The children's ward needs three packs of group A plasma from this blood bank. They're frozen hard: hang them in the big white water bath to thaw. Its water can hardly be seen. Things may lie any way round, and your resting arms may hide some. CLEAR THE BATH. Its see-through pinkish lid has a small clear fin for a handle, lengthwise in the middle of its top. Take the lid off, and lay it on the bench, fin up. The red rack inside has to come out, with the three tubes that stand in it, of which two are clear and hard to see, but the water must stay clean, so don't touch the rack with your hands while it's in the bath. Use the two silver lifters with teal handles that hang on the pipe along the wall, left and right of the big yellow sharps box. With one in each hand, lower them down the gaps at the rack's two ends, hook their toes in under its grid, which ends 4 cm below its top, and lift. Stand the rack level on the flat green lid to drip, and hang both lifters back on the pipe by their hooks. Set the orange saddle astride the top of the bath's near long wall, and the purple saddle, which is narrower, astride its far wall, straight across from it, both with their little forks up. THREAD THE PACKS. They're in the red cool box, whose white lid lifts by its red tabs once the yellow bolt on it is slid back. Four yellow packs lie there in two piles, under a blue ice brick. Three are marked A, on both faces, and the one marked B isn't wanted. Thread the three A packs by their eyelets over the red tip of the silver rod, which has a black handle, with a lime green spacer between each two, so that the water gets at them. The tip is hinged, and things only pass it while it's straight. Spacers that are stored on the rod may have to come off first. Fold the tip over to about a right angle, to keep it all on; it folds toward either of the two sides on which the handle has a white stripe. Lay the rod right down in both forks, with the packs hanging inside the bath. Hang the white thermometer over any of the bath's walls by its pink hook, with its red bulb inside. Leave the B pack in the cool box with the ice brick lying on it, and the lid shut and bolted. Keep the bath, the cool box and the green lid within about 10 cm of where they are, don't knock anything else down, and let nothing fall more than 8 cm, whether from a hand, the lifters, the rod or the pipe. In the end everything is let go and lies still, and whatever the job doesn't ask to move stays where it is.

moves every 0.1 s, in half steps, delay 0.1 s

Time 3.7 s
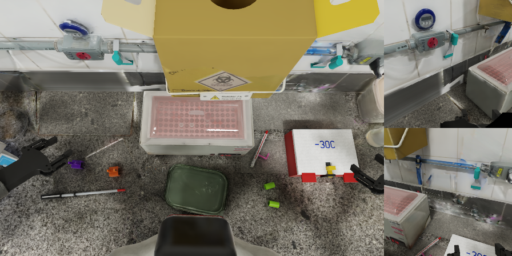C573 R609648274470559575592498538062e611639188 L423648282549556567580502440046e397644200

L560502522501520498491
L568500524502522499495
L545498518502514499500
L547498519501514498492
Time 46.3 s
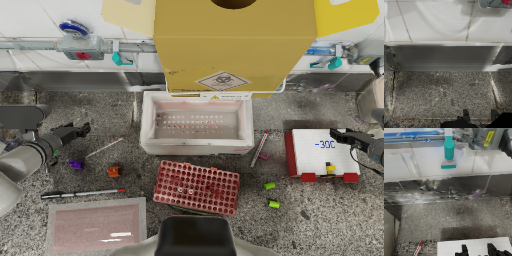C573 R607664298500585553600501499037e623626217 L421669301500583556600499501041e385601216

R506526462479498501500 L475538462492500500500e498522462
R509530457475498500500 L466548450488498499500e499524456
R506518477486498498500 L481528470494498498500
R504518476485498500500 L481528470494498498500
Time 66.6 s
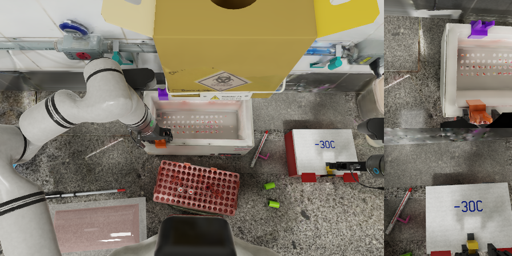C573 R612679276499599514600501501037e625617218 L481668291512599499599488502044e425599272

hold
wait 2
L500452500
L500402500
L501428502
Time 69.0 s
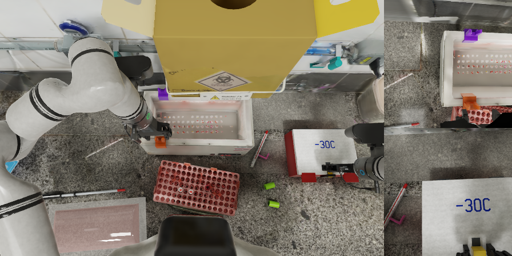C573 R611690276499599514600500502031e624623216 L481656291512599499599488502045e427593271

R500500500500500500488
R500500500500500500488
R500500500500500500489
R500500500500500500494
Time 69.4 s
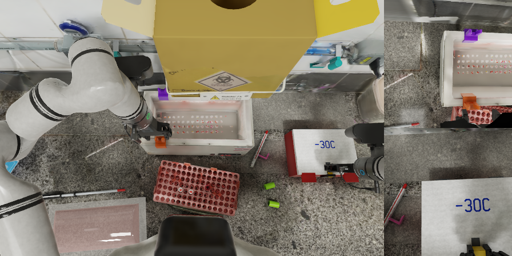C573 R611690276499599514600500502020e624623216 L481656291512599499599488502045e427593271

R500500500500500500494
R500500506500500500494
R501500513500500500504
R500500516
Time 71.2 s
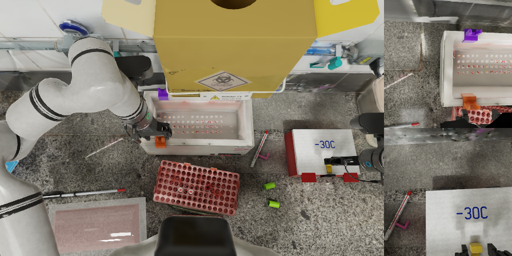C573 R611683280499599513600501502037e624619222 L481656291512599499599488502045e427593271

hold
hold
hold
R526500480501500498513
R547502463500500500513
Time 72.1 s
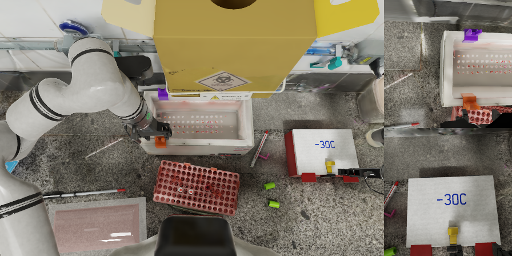C573 R623683271499599514600500503056e625618211 L481656291512599499599488502045e427593271

R529528477
R514550487
R504552493
R501544496
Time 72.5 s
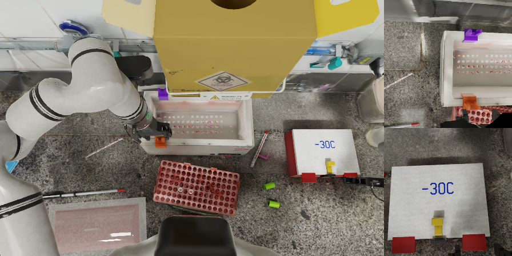C573 R628689267500599514600500502060e624621205 L481656291512599499599488502045e427593271

R498532499
R499524498
R501512498500500500495
R501506498498500499495
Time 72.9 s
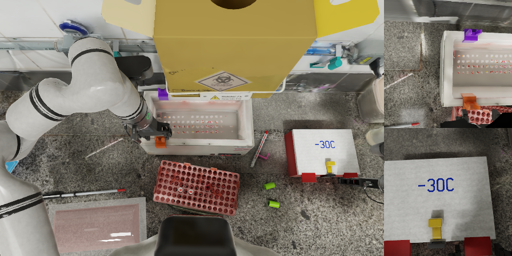C573 R628695267500599514600500502059e623624204 L481656291512599499599488502045e427593271

R500502500500500500494
R500500500500500500494
R500500500500500500494
R500502500500500500494
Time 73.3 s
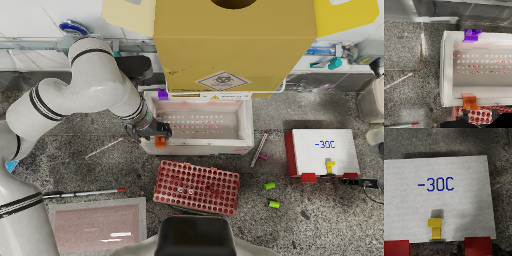C573 R628695267500599514600500502052e623624205 L481656291512599499599488502045e427593271

R500502500500500500494
R500500500500500500494
R500500500500500500494
R500500500500500500494
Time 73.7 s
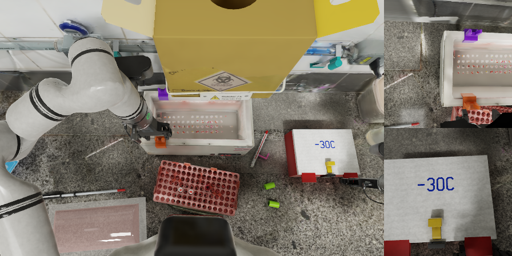C573 R628695267499599514600500502044e623624205 L481656291512599499599488502045e427593271

R502500499500500500494
R502500499500500500495
R502500501500500500495
R502486501502500499507
R501470502504500499500
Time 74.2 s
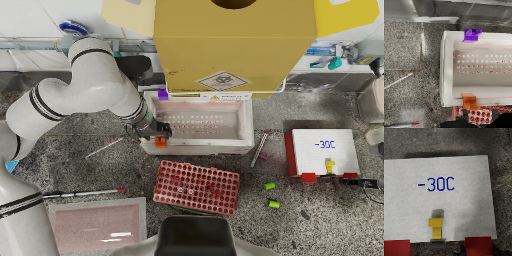C573 R628695267499599514600500502044e623624204 L481656291512599499599488502045e427593271

R502448509508500500500
R500434515510500501500
R502422525511500499500
R501416535513500499500
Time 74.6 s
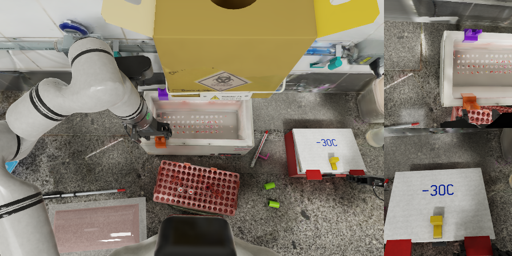C573 R628684269499598520600501501044e624620204 L481656291512599499599488502045e427593271

R500418548515500500500
R500424556515500498500
R501428566515498498500
R501432575515498500500
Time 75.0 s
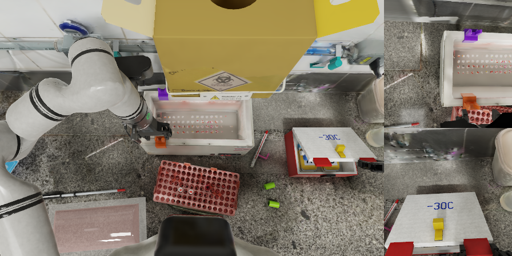C573 R628668278499596529600501501044e625613208 L481656291512599499599488502045e427593271

R499446574513500499500
R499458572513500497500
R501468558511498499500
R501476560511500499500
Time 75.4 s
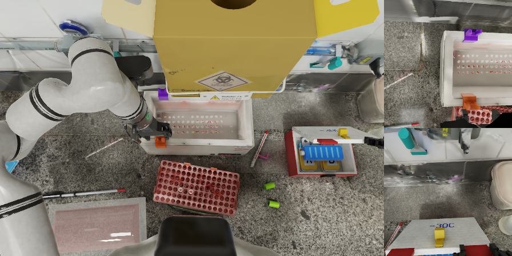C573 R628659292499593537600501502044e626608217 L481656291512599499599488502045e427593271

R500478568513500499500
R501482560511500499500
R500490562509500498500
R500494570510500501500
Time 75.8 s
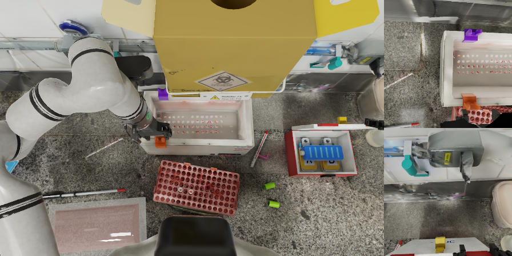C573 R627655305499590544600500502044e625608224 L481656291512599499599488502045e427593271

R499498549508500500500
R499504543506500500500
R500508554506500500500
R500510548506500500500
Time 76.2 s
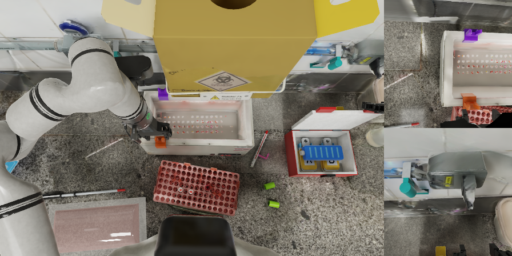C573 R627655316499587549600500502044e623609230 L481656291512599499599488502045e427593271

R500510537506500500500
R500510525
R500508516
R500506506500500500518
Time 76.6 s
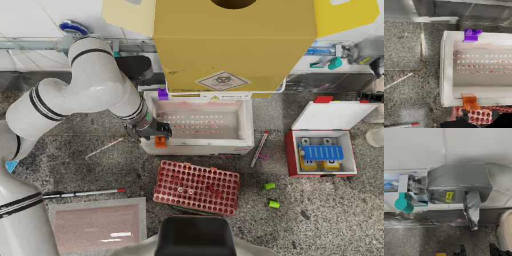C573 R627656323499585553600500502044e622610234 L481656291512599499599488502045e427593271

R500504500500500500518
R498502499500500500512
hold
hold
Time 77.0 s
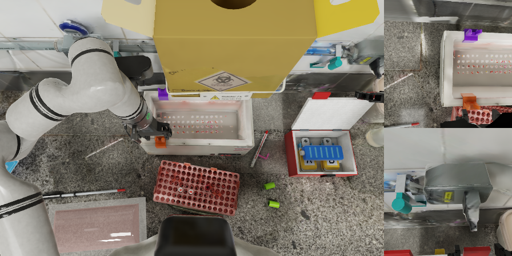C573 R628657324499585552600500502061e622610235 L481656291512599499599488502045e427593271

hold
hold
R498460501
R499420504498500499500
R500436508
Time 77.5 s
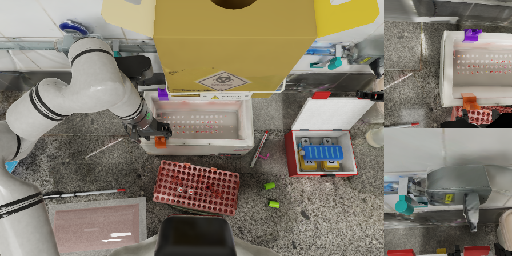C573 R627652323499586551600501501061e622609235 L481656291512599499599488502045e427593271

R499476504
hold
hold
hold
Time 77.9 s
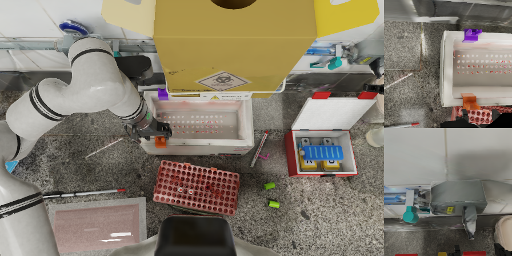C573 R627647324499586552600500502061e621604238 L481656291512599499599488502045e426593271

R496506484497488497500 L474510487502514501495
R491512471493474494500 L451522475504528499495
R494510476495480497500 L456520480502520501500
R494508478497482497500 L456520480502518501494
R491512471495476495500 L448524472502526499494
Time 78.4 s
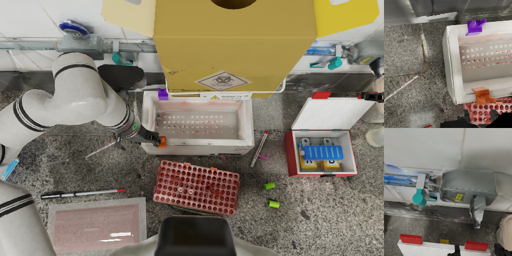C573 R626649320495587548599497517061e621604236 L473659286512599499598488486040e419595268

R494512476495482495500 L454520478502518501500
R494512478495480495500 L456522480502518501493
R490516475493472494500 L449526474504528499494
R493514480495482497500 L454522478502520501500
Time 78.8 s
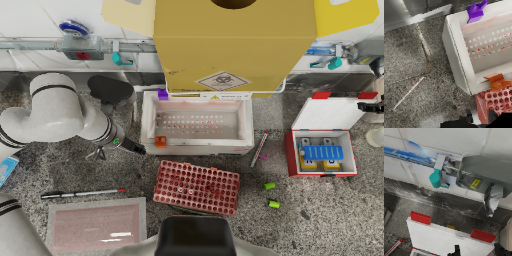C573 R624652315490589544594493534061e622605235 L463664281512599500594489467031e409599262

R491514479495482497500 L456524480502518501494
R488520474493472494500 L450530476502526499494
R491518481495480497500 L454524479502518501500
R493522481495482497500 L456524480502518501500
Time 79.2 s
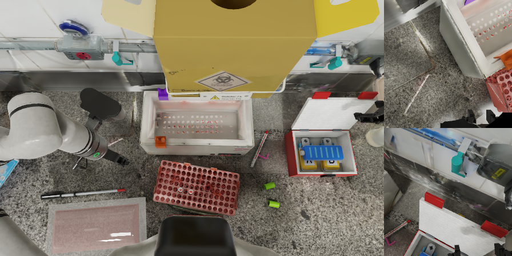C573 R622655310487591538586491549061e622605234 L454669276512599499587489451025e400603254

R490526477493474494500 L448530478504526501500
R491522481495480497500 L454528479502518501500
R490522483495480497500 L456528480502518501500
R489526480493474494500 L448532478504526501500
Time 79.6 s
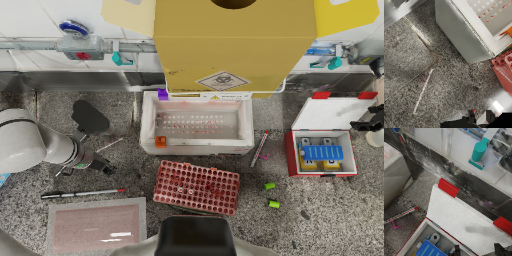C573 R620659306485593533577490563061e622606234 L444674272511599499577491437024e393606245

R488522484495480497500 L456528478502518501500
R489522487495480497500 L456528478502518501500
R489528480493472494500 L448532478504526501500
R490522485495480497500 L454528478502518501500
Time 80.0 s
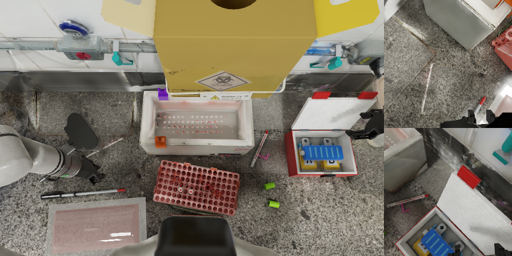C573 R619664303483595526564491576061e622607235 L435680268511599500563493423024e388610234

R489522487495480497500 L456528478502518501500
R488528484495472495500 L448534476502524501500
R489524487495480495500 L456528478502518501500
R491524485495480495500 L458528479502518499500
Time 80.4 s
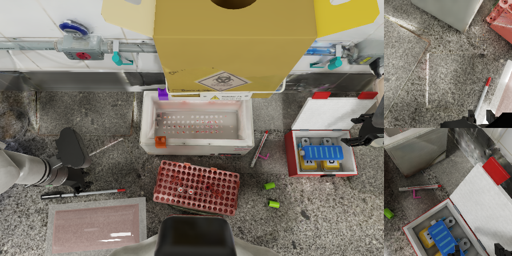C573 R617669299483597520550491586061e622609236 L425686264510599500549495413024e385613222

R491530481493474494500 L450534476502524499500e499528442
R490526485495480497500 L459530477500516500500e502524455
R489524487495478497500 L461530477502518501500
R490528483493474494500 L452534479504526499500
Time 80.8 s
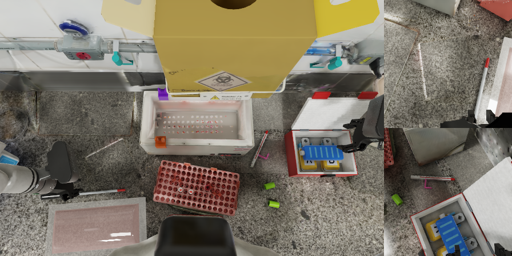C573 R615674296484598513535493593061e621611236 L415692260510599500533497406024e385617212

R489524487495480497500 L458530479502516499500
R490520489497482497500 L466526481502512501500
R492520490497482495500 L467524485502516501500
R492520490495484497500 L469522485502514499500
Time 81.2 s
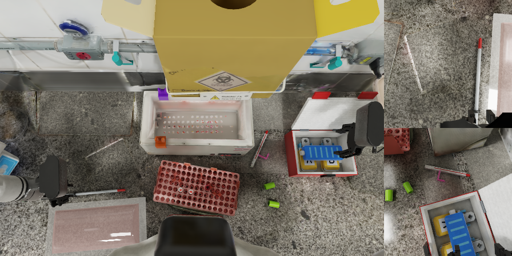C573 R613679293486599508520495598061e621613237 L407698256510599501518499402024e386619204

R494518492497486497500 L476518489502510499500
R495510497499490498500 L482514491500508500500
R495512495499490498500 L493506496
R496514493497488497500
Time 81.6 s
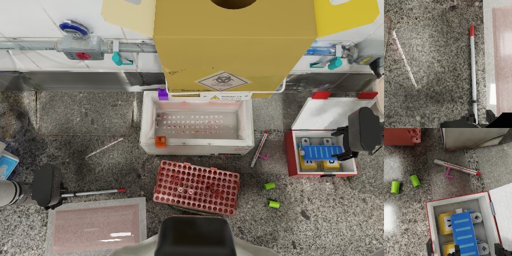C573 R612682292487599504511497599061e620614238 L402701254510599501509500400024e387620201

R496514493496490499500
R495510497498492499500
R495510497499492498500
R495510497499490498500
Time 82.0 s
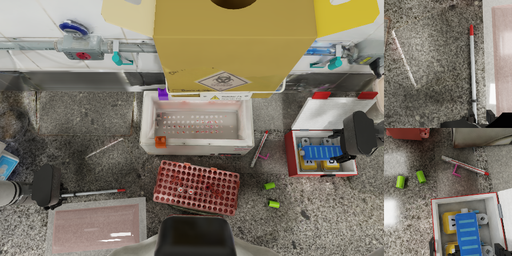C573 R612684290488599501504499600061e620615239 L402701253510599501509500400024e387620200

R495510497498490499500
R497508497498494499500
R498504499
hold
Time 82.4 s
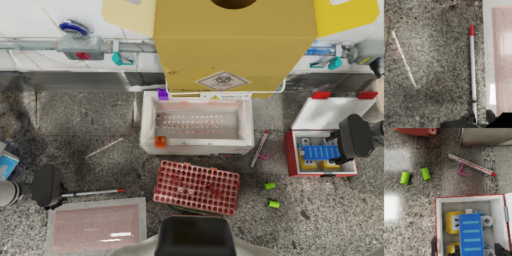C573 R611686289489599499499500600061e620616239 L402701253510599501509500400024e387620200

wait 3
R504530501
R508560500
R509574496500500500500
R505546497
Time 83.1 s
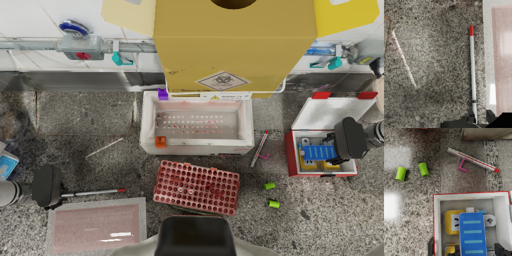C573 R612694290490599500498500600061e619619239 L402701253511599501509500400024e387620200

R501526498
R500522500
R501520498
R501514498
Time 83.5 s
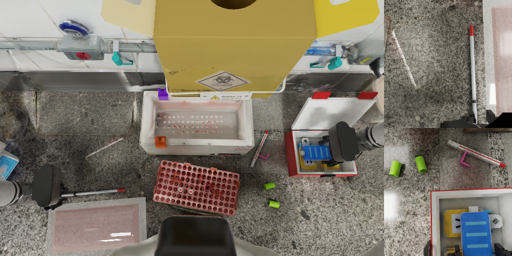C573 R612700290489599500498500600061e619623238 L402701253511599501509500400024e387620200

R500508500500500500460
R501504498500500500460
R501502498500500500460
R502502501500500500460
